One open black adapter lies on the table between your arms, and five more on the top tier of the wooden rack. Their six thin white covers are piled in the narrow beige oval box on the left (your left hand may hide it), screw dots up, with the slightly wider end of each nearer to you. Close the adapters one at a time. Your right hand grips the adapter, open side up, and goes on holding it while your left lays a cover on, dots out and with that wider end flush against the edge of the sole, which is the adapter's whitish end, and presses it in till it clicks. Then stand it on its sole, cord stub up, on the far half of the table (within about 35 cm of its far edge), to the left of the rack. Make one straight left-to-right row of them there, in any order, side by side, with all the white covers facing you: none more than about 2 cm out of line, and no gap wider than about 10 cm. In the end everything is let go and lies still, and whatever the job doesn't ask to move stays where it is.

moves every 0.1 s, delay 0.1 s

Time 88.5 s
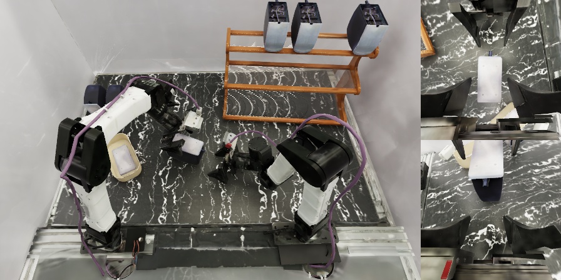C559 R505702348408527528532510594086 L482682357561577479471497404091

R550450527500517497500 L483512504509498530500
R543442538502524496500 L480511506511497536500
R536434547504529496500 L481508507513497540500
R535428555505533496500 L482505509514497541500
R539427556504535497500 L483506510514497541500
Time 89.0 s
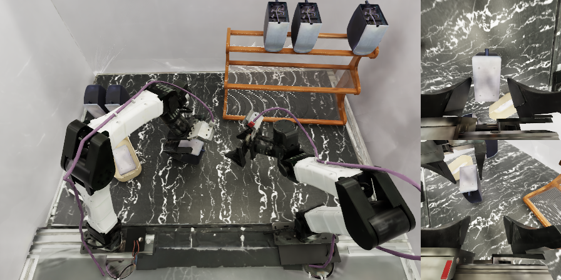C559 R521680358417528548551507586086 L482686355536592486470497405091

R543428556503537497500 L483507509513497540500
R544426554503537498500 L484508509513497539500
R544422553505537498500 L486507509513498537500
R547419553506538499500 L489509508512499533500
R549418555507540499500 L491510507510500530500
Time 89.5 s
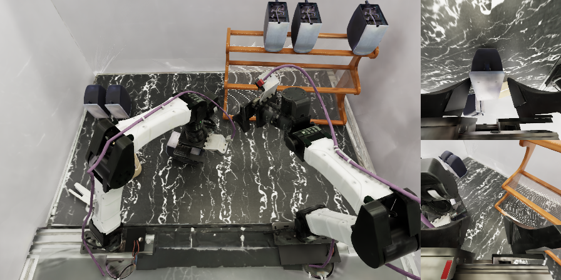C559 R530653376440528574578503562086 L483690355498600497471497404091

R555427559506544499500 L492507507509501524500
R560434560505547498500 L493503508508501519500
R557437561506546499500 L492497509507501514500
R552434561508542500500 L491493510506501510500
R544439553509536501500 L491493509505501509500
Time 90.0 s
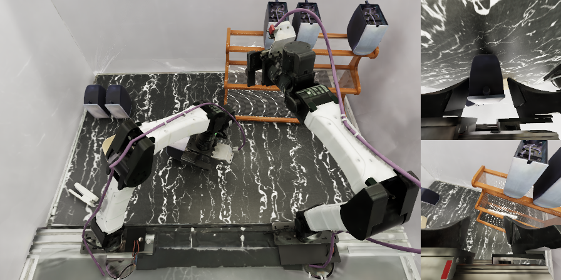C559 R543629397477527594597498524086 L484695354480598502471496404091

R539444544509531501500 L491493508504502508500
R533460526508523501500 L492494508504502508500
R528470515507517501500 L492494508504502507500
R525479506507512501500 L493495507503502507500
R520479505507509501500 L494497504502502506500
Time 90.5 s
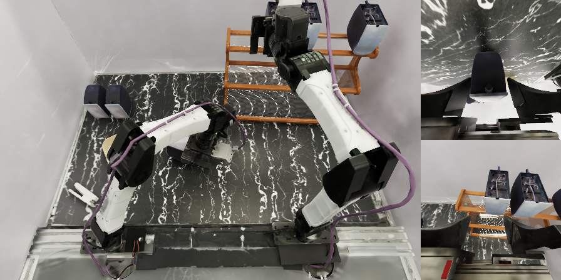C559 R549618409501524597600496500086 L483694356477597504471497404091

R517478505508508502500 L496498503501501504500
R516477505508507502500 L498499501
R516477506508507502500
R516477506509506502500
R512478505508505502500
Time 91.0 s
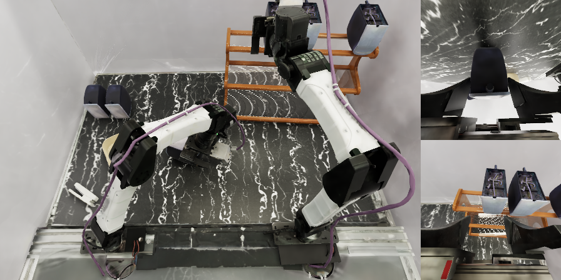C559 R551617409504525597600496496086 L481694357473596506470497405091

R509482504507504502500
R504485503506502502500
R501489502504500501500
R500494501
R500498500
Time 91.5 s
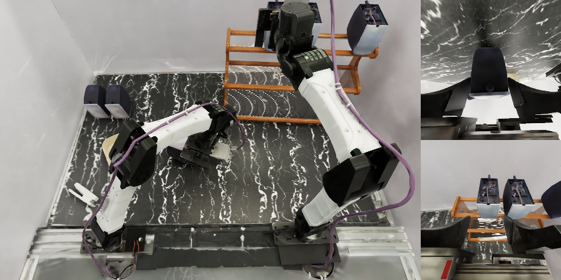C559 R554613411509519598600498492086 L481694357473596506470497405091

hold
R498501499
R498501499
R498501499
R498501499
R499501499
R499501499
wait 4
R500502499
hold
R500502500500500500500 L500500500501500500460
R500502502501500500500 L500500500501500500460
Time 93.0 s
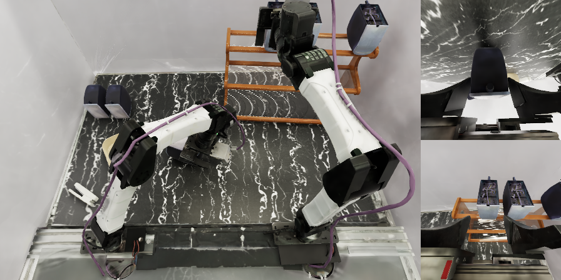C559 R554612411508518598600498492086 L481694357473596506470497405085

R501504505502500501500 L500499500501500500461
R501506508503500501500 L500499500500500500480
R501510512503500501500 L500493500501499498480
R502515515 L501486500502499497480
R501517518 L501465500506493491490
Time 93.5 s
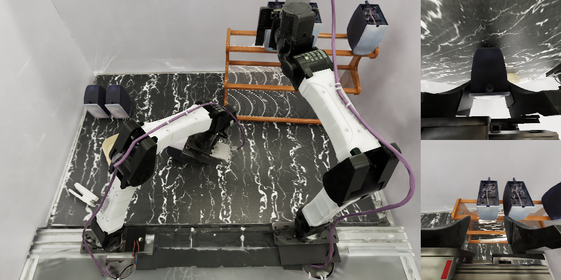C559 R554612412508516598600499492086 L482694357473596506470497405062

R500519521 L502444500511488485490
R499523523 L503423506520481473490
R499525524 L502405513528476465490
R500524523499500499493 L495407528535474458490
R501522523500500499493 L485423540536473457490
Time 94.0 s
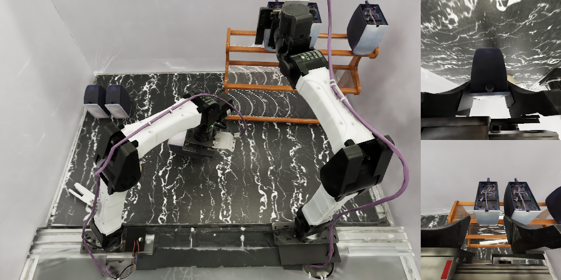C559 R555616418508515598600500492086 L486679357494599516484515402062

R501520523500500499491 L472449547534472459490
R501518523500499499495 L471463554533473459490
R501517522500499499495 L473465555534474458490
R501515521 L474457556537476457490
R500508517 L475445558541476455490
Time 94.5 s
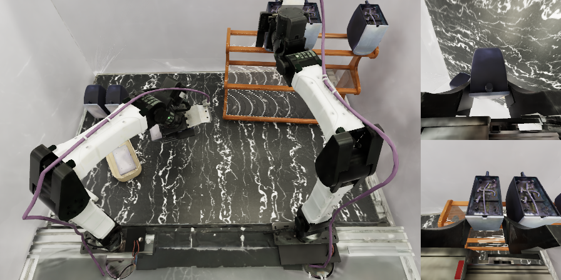C559 R556624424508519598600499492075 L470670366520587545528539412062

R500502514503500500500 L474437560545475455490
R500498511504500500500 L472432560547474454490
R500496509504500500500 L469429560548474455490
R500497507503500500500 L468424558549475454490
R500498507 L467418556551476454490
